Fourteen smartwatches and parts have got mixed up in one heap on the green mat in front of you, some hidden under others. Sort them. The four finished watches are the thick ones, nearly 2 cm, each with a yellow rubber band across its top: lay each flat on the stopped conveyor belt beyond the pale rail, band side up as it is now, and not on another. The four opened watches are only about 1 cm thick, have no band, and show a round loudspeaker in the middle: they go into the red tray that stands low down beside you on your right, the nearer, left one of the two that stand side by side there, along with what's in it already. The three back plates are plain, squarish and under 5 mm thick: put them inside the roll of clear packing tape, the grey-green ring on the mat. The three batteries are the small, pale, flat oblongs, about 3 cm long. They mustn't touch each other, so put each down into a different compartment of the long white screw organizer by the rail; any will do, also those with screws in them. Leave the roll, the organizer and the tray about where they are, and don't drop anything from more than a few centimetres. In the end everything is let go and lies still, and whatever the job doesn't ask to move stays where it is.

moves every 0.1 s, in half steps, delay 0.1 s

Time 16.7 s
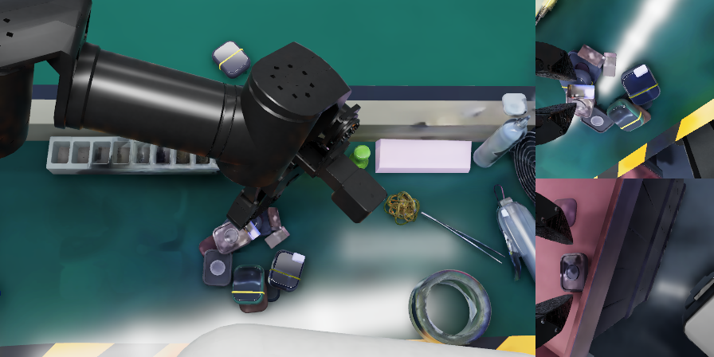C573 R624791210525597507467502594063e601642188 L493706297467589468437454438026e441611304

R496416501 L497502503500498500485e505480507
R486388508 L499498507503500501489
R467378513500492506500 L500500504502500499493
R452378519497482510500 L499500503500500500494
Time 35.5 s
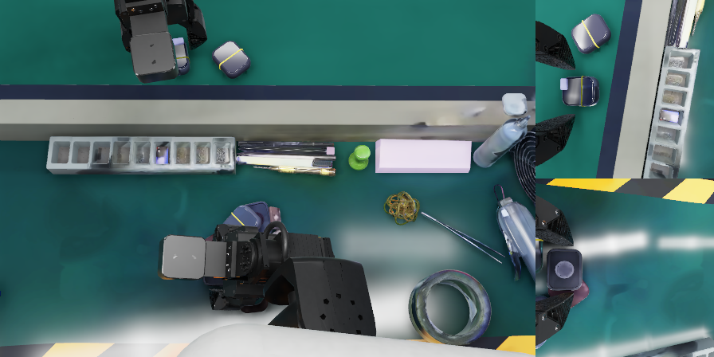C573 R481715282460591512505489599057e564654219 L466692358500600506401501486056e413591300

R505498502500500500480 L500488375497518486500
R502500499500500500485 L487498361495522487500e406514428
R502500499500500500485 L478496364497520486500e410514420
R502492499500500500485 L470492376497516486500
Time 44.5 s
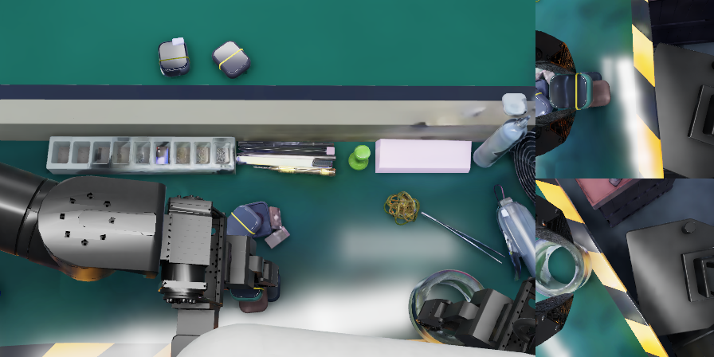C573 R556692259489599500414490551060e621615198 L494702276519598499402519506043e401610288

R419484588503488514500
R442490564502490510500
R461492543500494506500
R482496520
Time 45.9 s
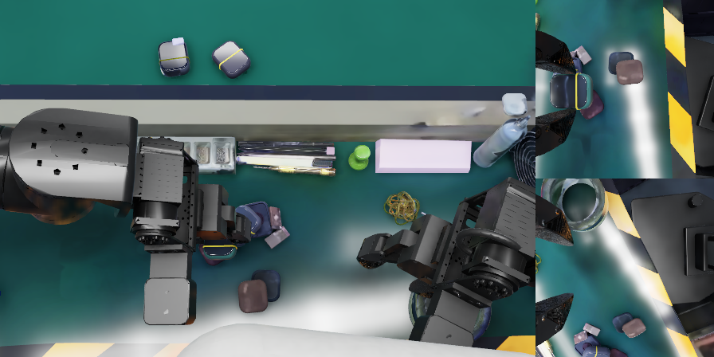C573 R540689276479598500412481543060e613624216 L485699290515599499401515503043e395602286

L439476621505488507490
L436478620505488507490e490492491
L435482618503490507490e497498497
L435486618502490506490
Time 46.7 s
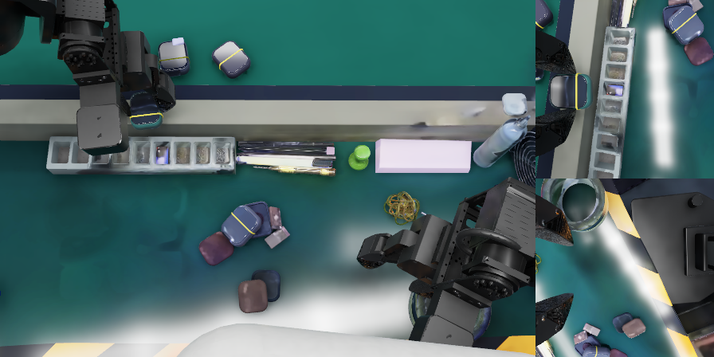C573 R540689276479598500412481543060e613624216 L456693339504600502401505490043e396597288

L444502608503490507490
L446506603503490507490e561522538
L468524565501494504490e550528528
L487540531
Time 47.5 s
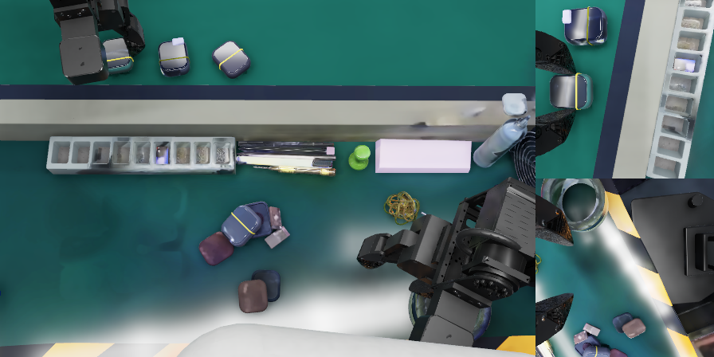C573 R540689276479598500412481543060e613624216 L444700362500600504401500483043e409602296

hold
hold
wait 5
L500500500500500500515
L500500500500500500515
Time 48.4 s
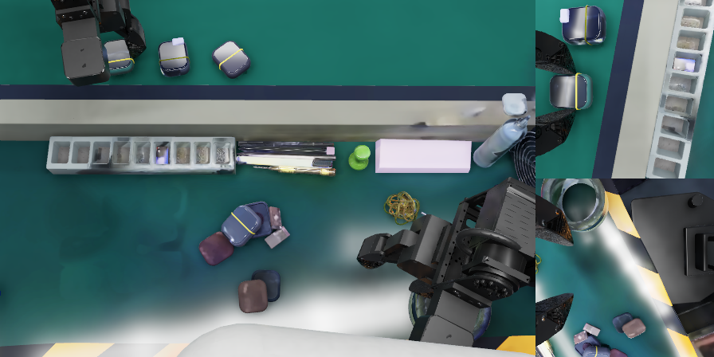C573 R540689276479598500412481543060e613624216 L444701362499600504401500483043e409603296

L500498500500500500512
L500498500500500500505
L500474500
L499452498
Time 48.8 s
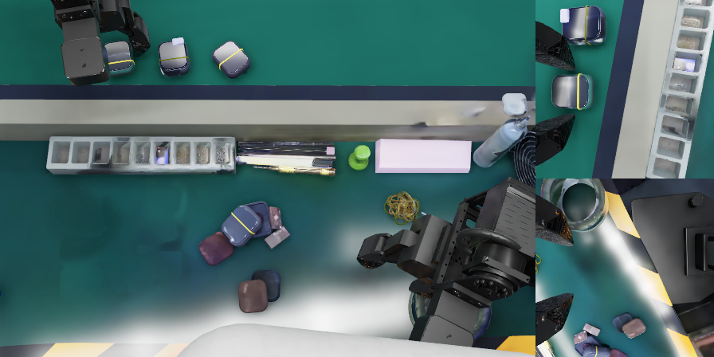C573 R540689276479598500412481543060e613624216 L444700361499600504401500483056e408602296

L499440481503508497500
L498440458507514495500
L498464415510526492500
L502486381512538487500
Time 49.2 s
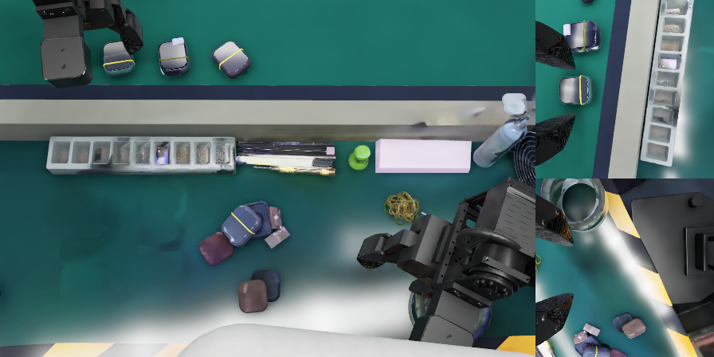C573 R540689276479598500412481543060e613624216 L444691357501600506401501488056e401598292

L515508365512544487500
L534512368514544488500
L565518377513546488500
L584526387510544487500
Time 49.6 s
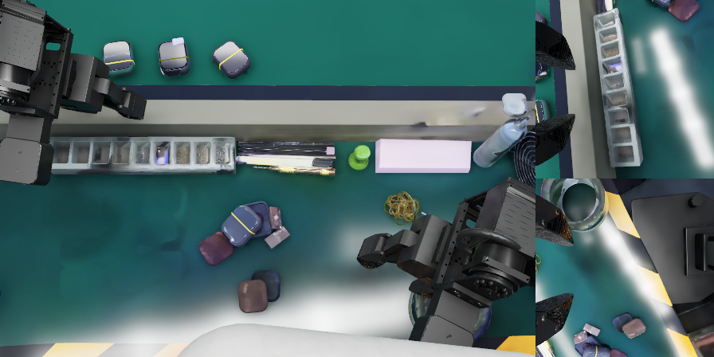C573 R540689276479598500412481543060e613624216 L450691331515598516403511523056e384593276

L597528399510542487500
L596530399511542489500
L602530399510542487500
L603530396509542486500
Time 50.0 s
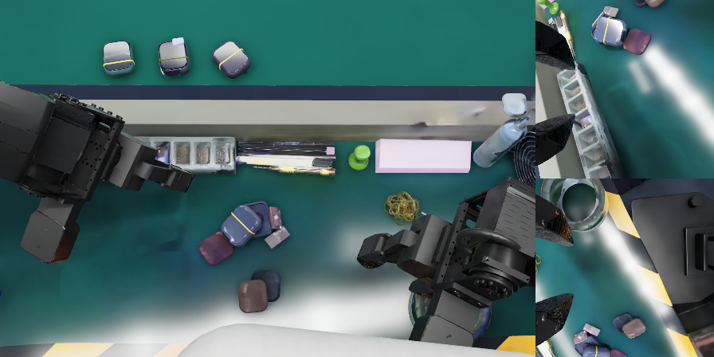C573 R540689276479598500412481543060e613624216 L470696312528594519416514553056e384595274

L588534413508536488500e520552513
L574538427505530491500e524558512
L552540464502516495500
L533542487
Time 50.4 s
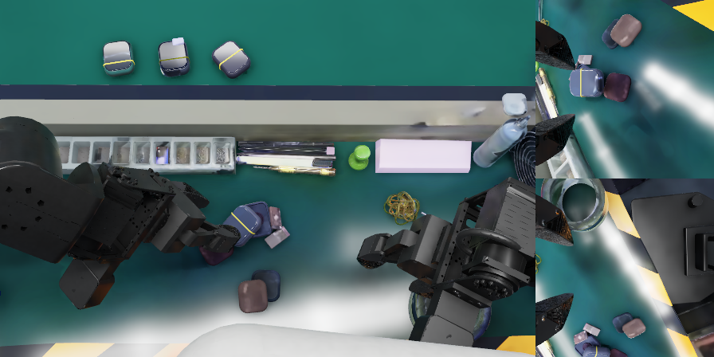C573 R540689276479598500412481543060e613624216 L487703297540590517433516572056e387603277

L512526502
L501510497
hold
hold
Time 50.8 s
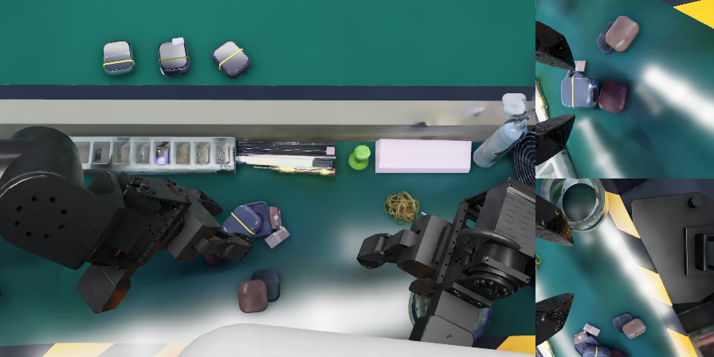C573 R540689276479598500412481543060e613624216 L490707297540590517434516573056e391608279

L503514503
L510526504498496501500
L514528503
L511524500
L505518502
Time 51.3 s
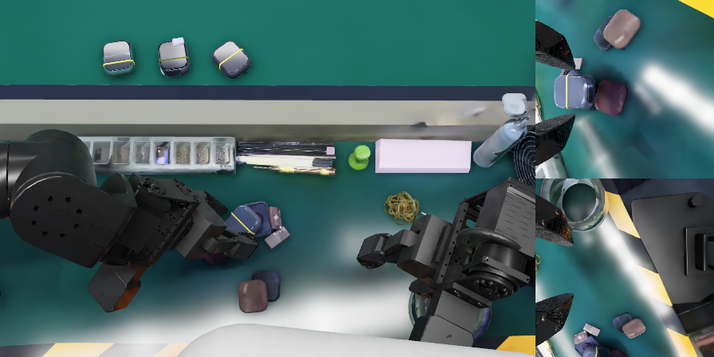C573 R540689276479598500412481543060e613624216 L492712298540590517432516572056e393611280

L504512500
L502504499500500500489
L499498498500500500489
L497498499500500500477
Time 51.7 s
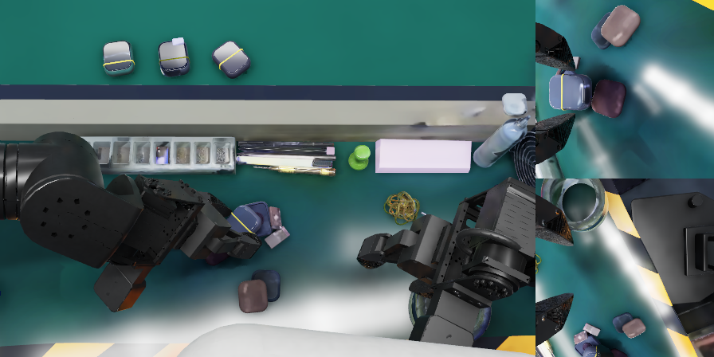C573 R540689276479598500412481543060e613624216 L492713298540590517432517572051e394612280

L498498501500500500482
L498498501500500500487
L498498501500500500487
L498492501500500500487
L498484501
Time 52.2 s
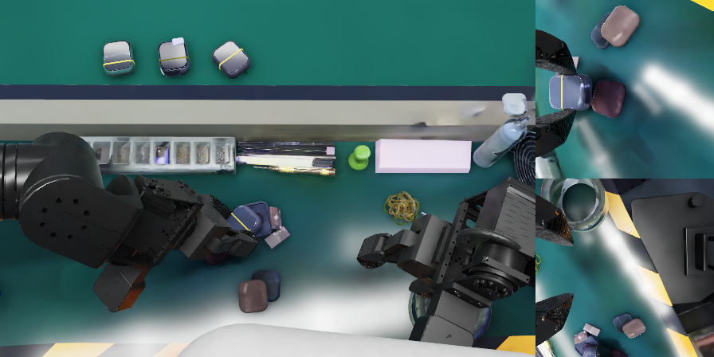C573 R540689276479598500412481543060e613624216 L492713298540590517432517572044e393612280

L499470503
L501458502
L501454504
L502454506
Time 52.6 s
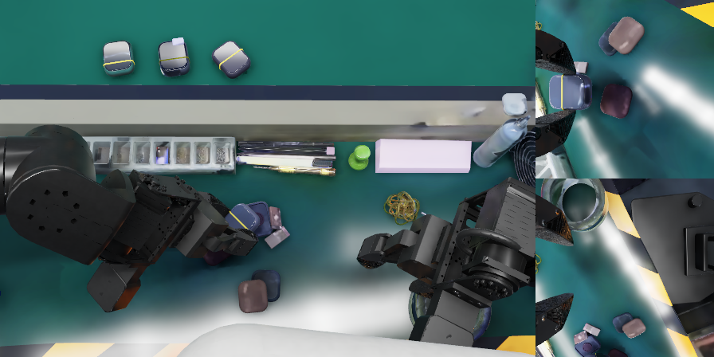C573 R540689276479598500412481543060e613624216 L492707297540590516432517572044e392609280

L500472506
L501490504
hold
hold
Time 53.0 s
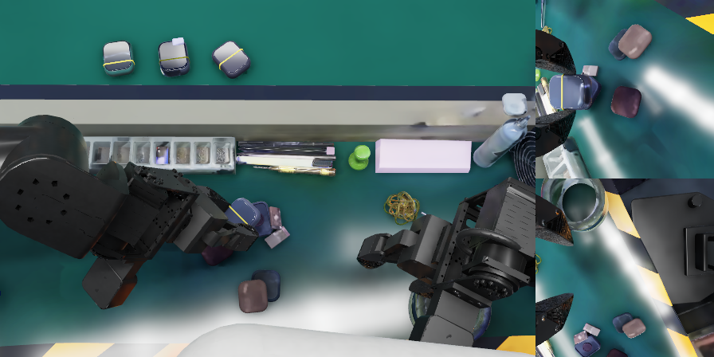C573 R540689276479598500412481543060e613624216 L492703298540590517432517572044e391606280

L474492526499490503490
L446484549496480506490
L419474582497468510490
L405468596496462512490
R483504505506490500500 L397468604494460513490
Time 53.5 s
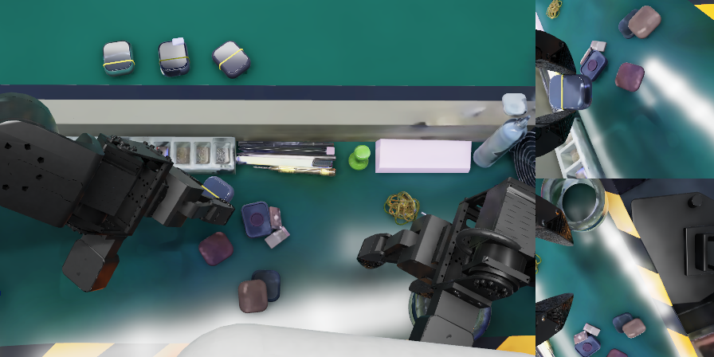C573 R540689276479598500412481543060e612624217 L480699307532593519421516559044e387601277

R462508509512482497500e487502527 L399468607496460510490
R425514511517466495500e467514548 L398472605496460510490
R398518515525452492500 L395476604496460510490
R381522515527446493500 L395482604496460510490
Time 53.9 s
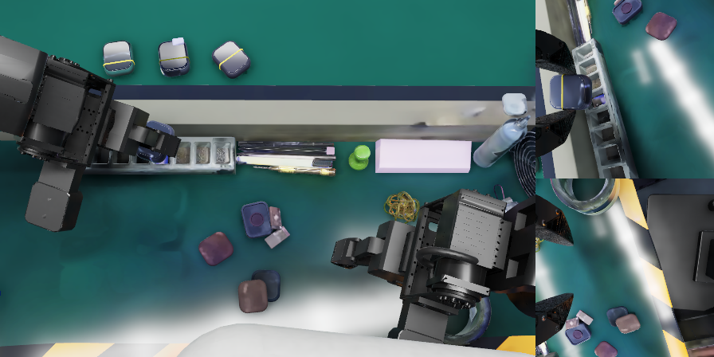C573 R533691278482598506406481529060e610625221 L462694324521596520408512536044e384595275

R380524518529446493500 L395486604494460511490
R382530517530446490500 L399492603494460511490
R383534514529444491500 L403496601494460511490
R387538515527446491500 L408502593493462509490e535534533
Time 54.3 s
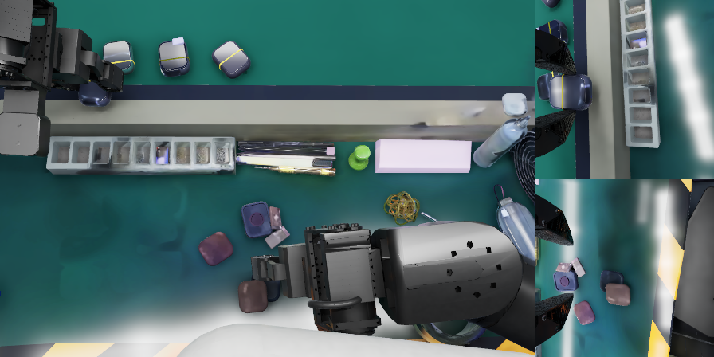C573 R505697283483596523403487481060e593631237 L437692347505598519400504504044e387596279

R395540516529448491500 L416506587495462509490e543538539
R421538512520462492500 L451528556497476503490
R447534508513474495500 L481546527498492501490
R470536512507488497500 L494542507
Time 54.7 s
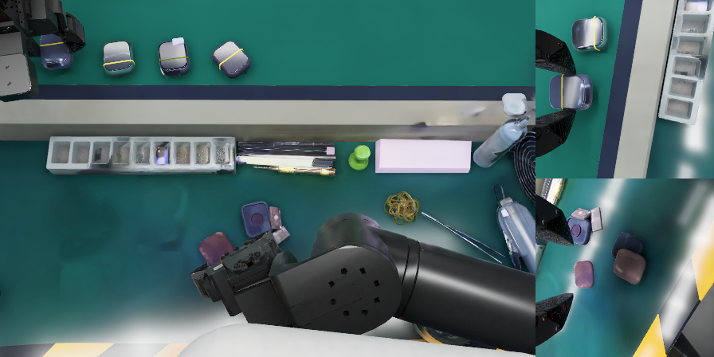C573 R486704286478592533414498449060e578632246 L423695361496599516401499484044e394602285

R483538511 L497534499
R493524505 L500518500
R497508499 L502508499
hold
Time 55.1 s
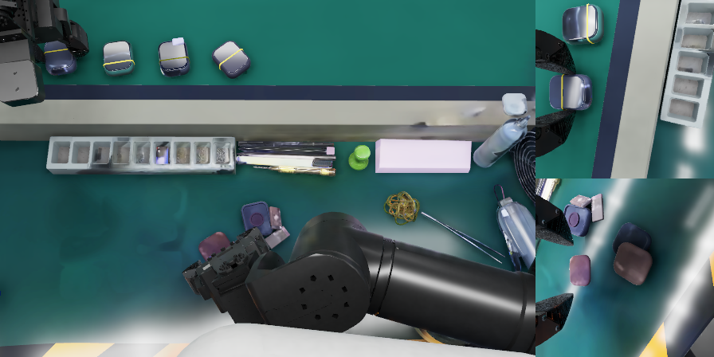C573 R484710288478591535415500447060e574632247 L423701362496599515401498484044e396604286

hold
R494514502 L502500499500500500514
R490528506 L502500499500500500514
R492528507 L502500499500500500511
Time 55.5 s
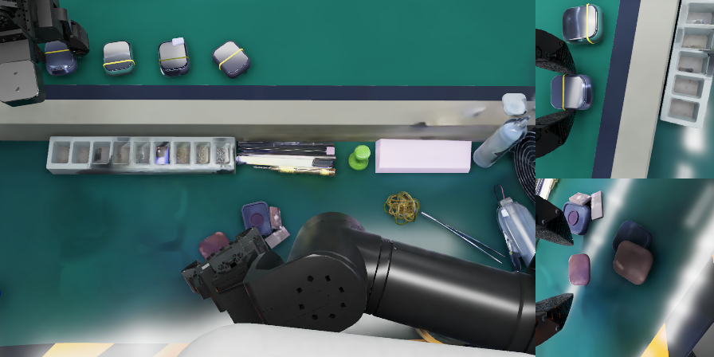C573 R483712289478591535415500447060e574633247 L423701362496599515401498484049e396604286

R494524507 L502498499500500500505
R495516504 L502474499
R496512501 L499452498
R497504499498498501485 L498436473500502496500
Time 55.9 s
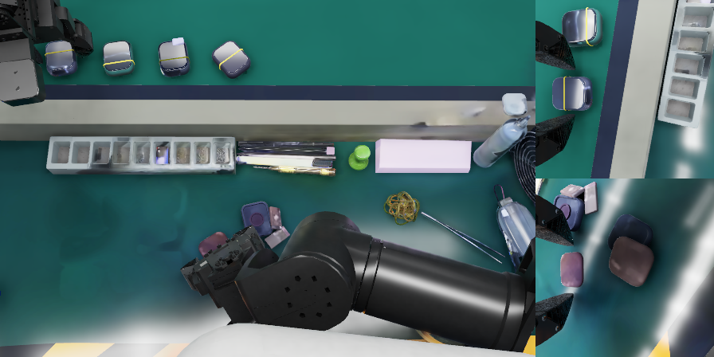C573 R482716290478591535415500447060e571633247 L423698361496599515401498484056e395603285

R499498498498498501485 L499436442498506494500
R500498500500500500477 L496464403495512493500
R500498500500500500484e498508494 L502490374494516491500
R499498498500500500490 L526502367490516491500
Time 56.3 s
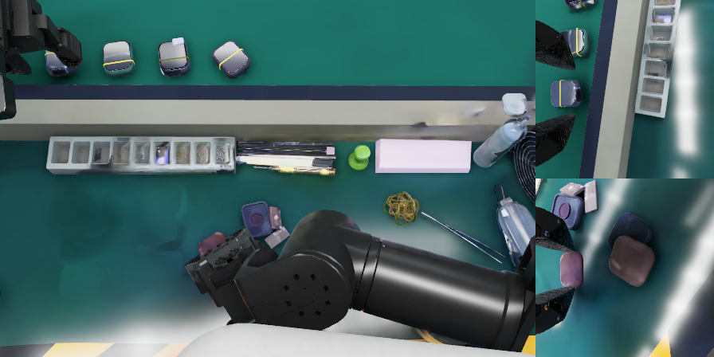C573 R482716290478591534416500446044e571633247 L424688351501599514401503488057e386596278

R499500498500502500491 L555500375490518491500
R500492500500500500491 L588496398491518488500
R499486498498500501491 L603494414489516489500
R501470502 L606494430492516490500
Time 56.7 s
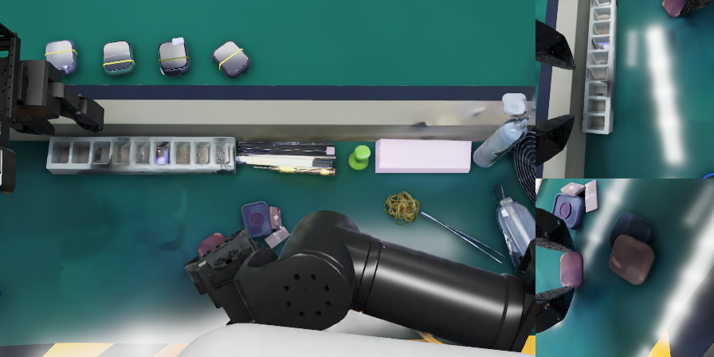C573 R481715290478591534416500446043e571634247 L438688324511599506401511501057e380589269

R501460502 L603496435494514491500
R499454503 L575496451495510493500
R501456502 L554498463496508495500
R501474502 L524500484
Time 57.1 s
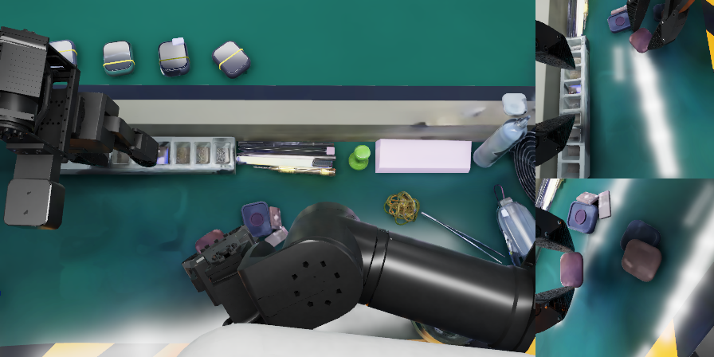C573 R482708289478592533416499447043e572632248 L455687313516599501402516508057e381591271

R499490503 L510500492
hold
hold
R535492490497502497490
R570486481491504495490
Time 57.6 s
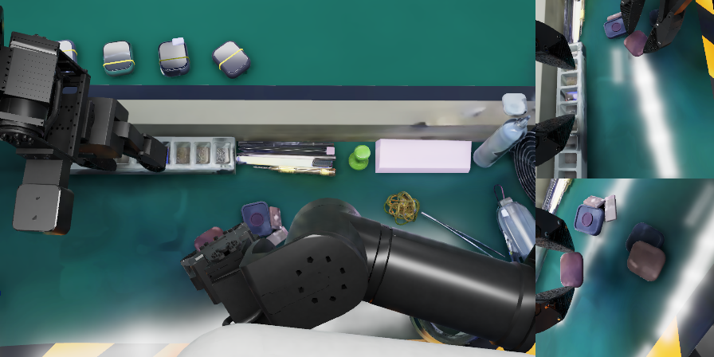C573 R483705289478592533415499447043e574631248 L458687312517599500402517509057e382592272

R605480477488508492490
R623472473486510493490
R631472471484510493490 L531510492501500513495
R633474471486510491490 L561520486501500525495
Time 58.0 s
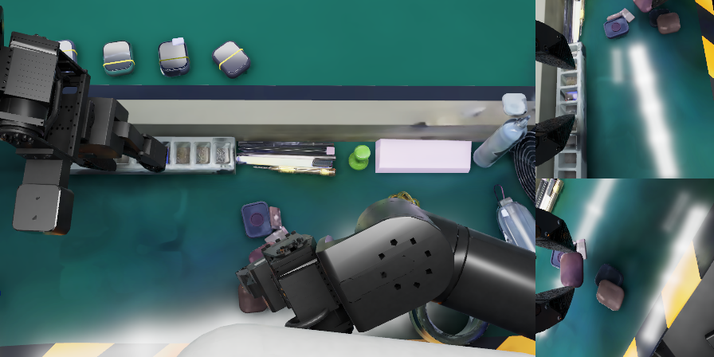C573 R505701283485596524413498452043e589627243 L457687312514599501401514509056e384595274

R633478471486510491490 L611528471501502534488
R632484469486510491490 L626534469500500543490
R634490470486512491490 L644536462500502543486
R636492467484510491490 L638536469501500545490
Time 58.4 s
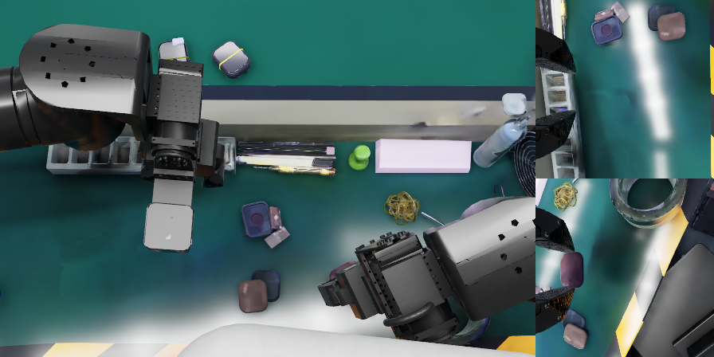C573 R532698275493599513409499458042e605619235 L476694308483599502402483506045e405612288

R634494468484510491490 L637538467501502545486
R633498473486512491490e544476444 L630536476505502550490e758448565
R601510479491510493490e527492455 L600532490509502548488e737446522
R569522483492508497490 L580530500510502541492
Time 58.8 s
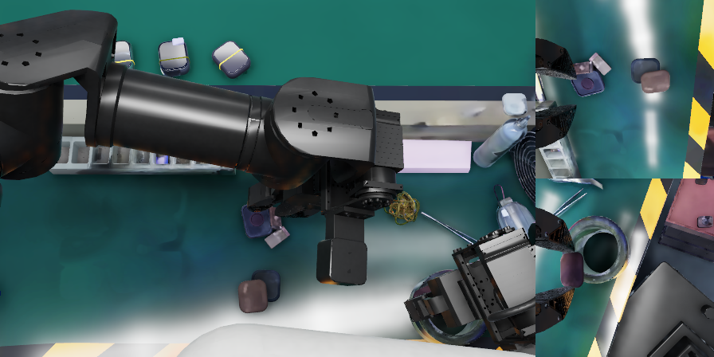C573 R559697269499600502406500465042e616612225 L502701300451587500413452506030e450617301

R532524489 L533534502505500524495
R514524499 L499536503503500507500e537494490
R502514499 L484524504e507488501
R500506500 L494504507
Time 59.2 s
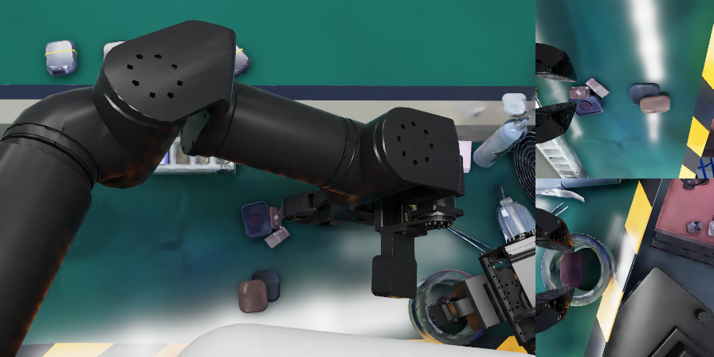C573 R565702267500600500406500467042e617613221 L508708300439580502421439505025e472615297

hold
hold
hold
R500514500 L494512502499498498500
R500526500 L484522502499494498500
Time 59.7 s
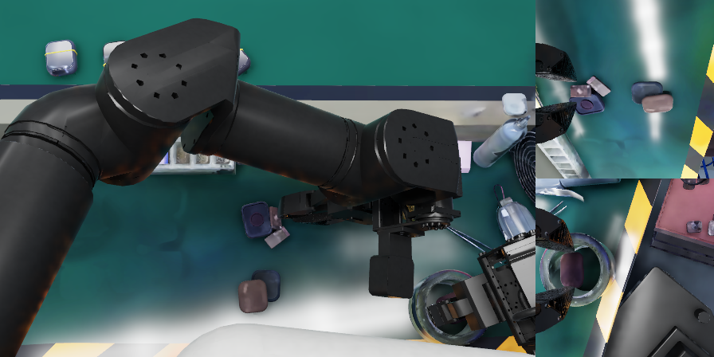C573 R565702267500600500406500467042e617613221 L508709300439580503421439504025e472614298

R499526498 L475524503
R499520498 L480522504e500492504
R499510498500500500514 L486516503e506488504
R500502500500500500508 L490506508
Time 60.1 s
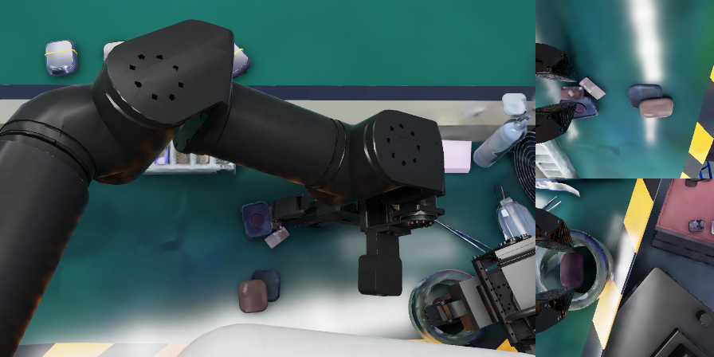C573 R565707267500600500406500467043e616615221 L505713300440580500420440503025e471615298

R501498502502500499505 L494504502503500501493
L498504501502500499493
R500480500 L500502500500502500486
R502462499 L498500501500502500489e510488503
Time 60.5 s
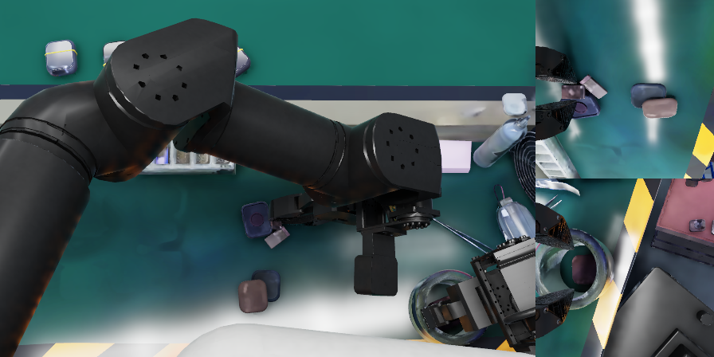C573 R565706267500600500406500467050e616615221 L504714301440580502420440502019e471614298

R505448507498504501500 L498500501500500500492e510486503
R510444509499510503500 L498500501501500502493
R517448515499528507500 L499492498500500500493
R519452516497544510500 L500486500
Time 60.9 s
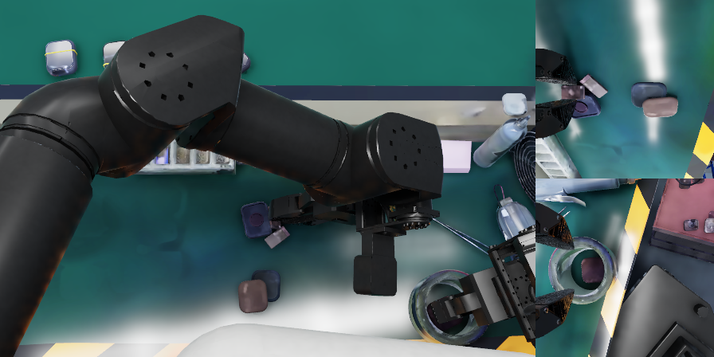C573 R566696267498600498404497473050e618610220 L504714301439580502420439503017e472612299

R528450521496554510500 L499470503
R530446522494558513500 L499460503
R532446526496558512505 L501456502
R532448526496558512505 L501456502e501456514
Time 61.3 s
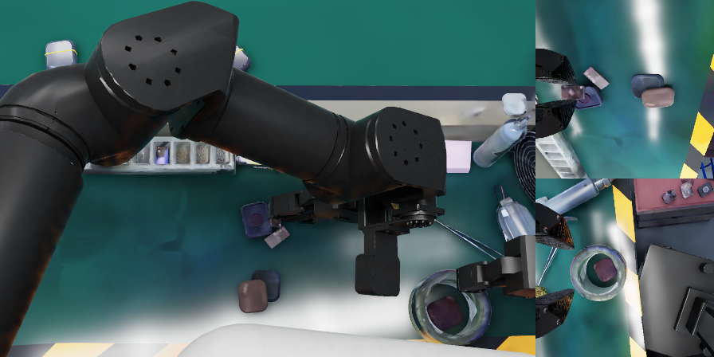C573 R570686272487599497402488513050e623605213 L504708300440580502420440503017e471609300

R525456518496546512505 L501474502e508462510
R520466513497534508500 L499490507
R509482507499516503500
R503494501
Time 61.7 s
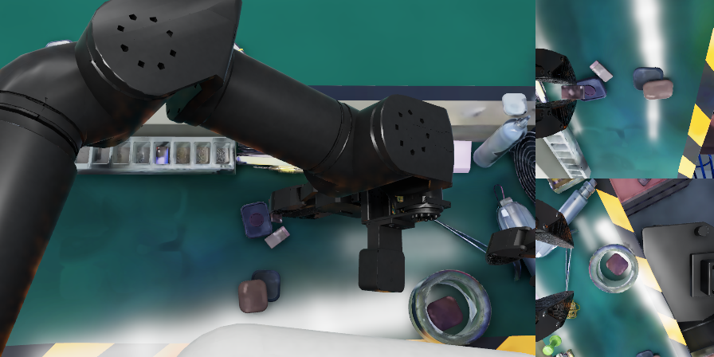C573 R575678275480598500411482542054e626601207 L504703301440580502420440503017e471604302

hold
hold
hold
hold
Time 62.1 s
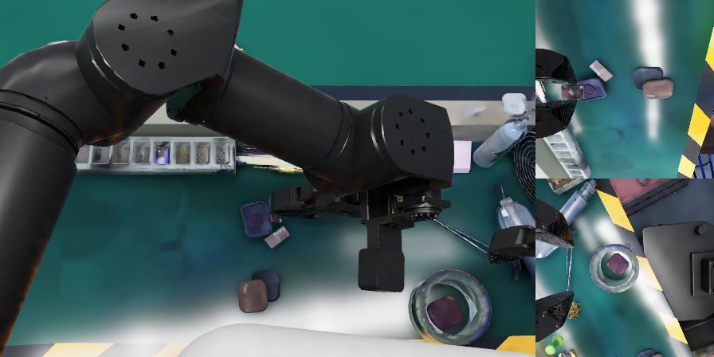C573 R575677275480598500412482543055e626601206 L504703301440580502420440502017e470604302

hold
hold
R481506506502496499500 L472500511510502492490
R460512512503490497500 L444500522517506484490
R416522521507480495500 L405496536525508477490
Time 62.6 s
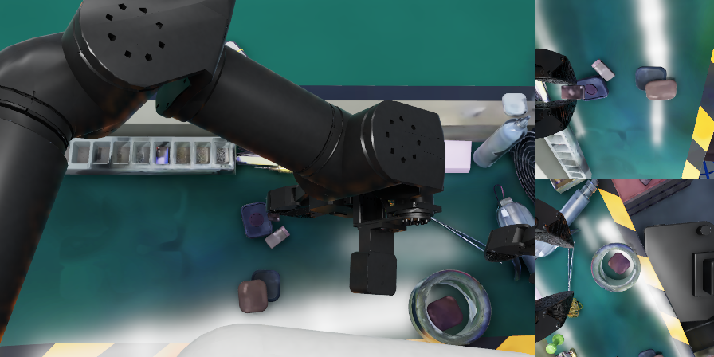C573 R573678277481598501411482541055e625602208 L501704302444582507417444501017e465601304

R390532527510474494500 L386496543533510470490
R373534527510472494500 L374496540533510470490
R374536529510472492500 L372496536533508470490
R371536528510470492500e428562585 L370498537533508470490
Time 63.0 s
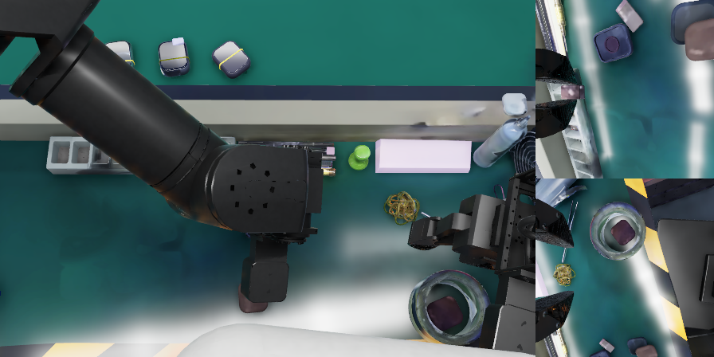C573 R552684283487599506404485524055e617609222 L481703313466588533406465496017e439593307

R374538529510470492500e418560580 L367502534532508472490
R372542530510472494500 L366504530530506473490
R376544530512472491500 L369506529529504476490e338508407
R378548529511472489500 L394512521521500483490e366520407
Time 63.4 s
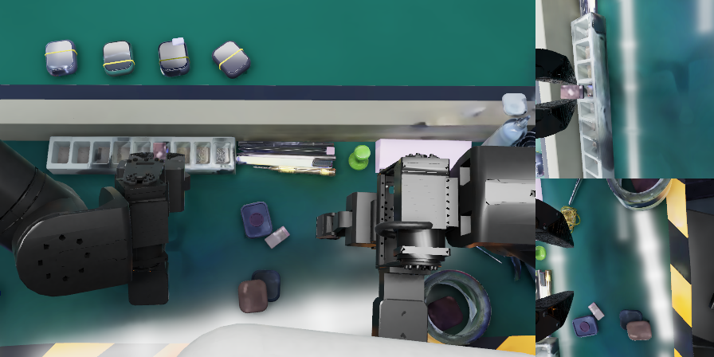C573 R526692291491599513400491502055e601619239 L459701323492581558400491499017e410590299

R380550529509470490500 L415518514514498488490
R393552528510472492500 L459518510508500493490
R405552527510476492500 L475524501
R445550518504488494500 L494514502e486518482
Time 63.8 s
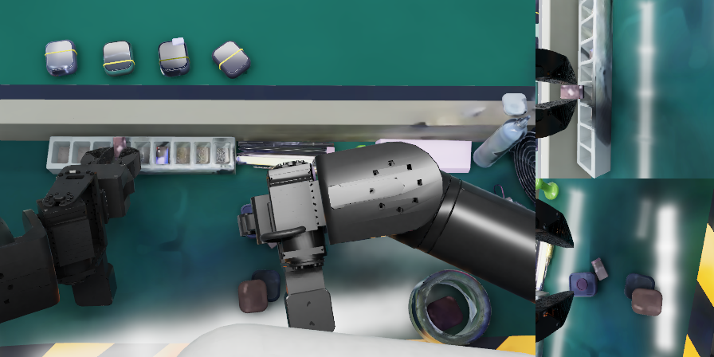C573 R503702297494598519402498482055e581623251 L446705325498576565400499499017e393593286

R478544509 L498504501e480516476
R500528504 L493498503
R499510496 L497500503
hold
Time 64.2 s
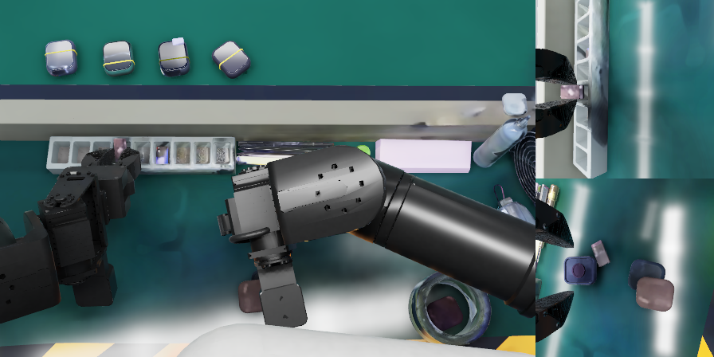C573 R498709300496598520402500479055e572625254 L446706325499576564400499499017e391595284

hold
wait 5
R497514503 L500504500
R496530506 L500510500
R499530503 L500512500
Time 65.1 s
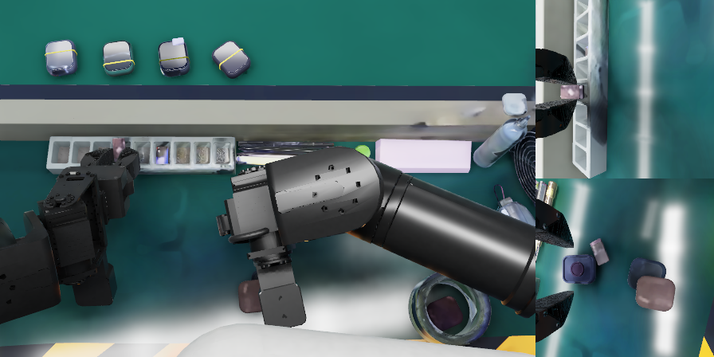C573 R497711300495598520402500478055e572625254 L446706325498576565400499498017e392596284

R501526502 L501510497
R499518503 L502506499500500500514
R501512502 L502502499500500500509
R500504500500498500486 L500498500500500500506e492506490
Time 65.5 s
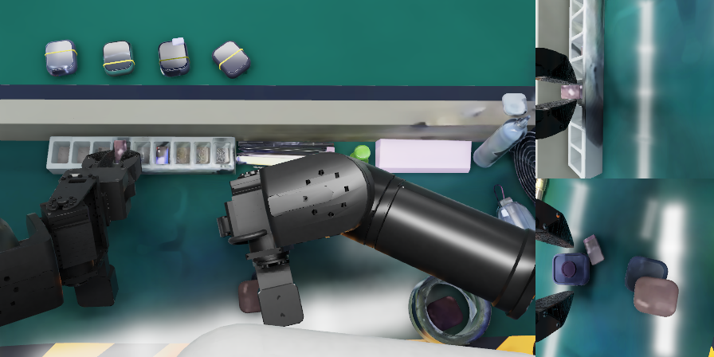C573 R497715300496598520402500478055e570626253 L446708325498576565400499499021e392597285

R500498500500498500486 Le489504489
R501496502500500500472 L499476498
R501496502500500500478 L503456497
R500496500500500500486 L510450492490502497500
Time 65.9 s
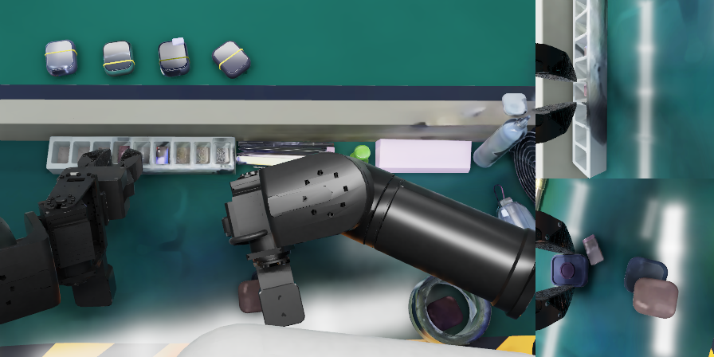C573 R497716300495598520403500478038e570626254 L446705325498576565400498499025e389596281

R500498500500500500487 L514454486479504496500
R500490500500500500487 L524454484466504490515e437500396
R501490502500500500487 L525462492474504489515
R501488502 L530450499471506486511
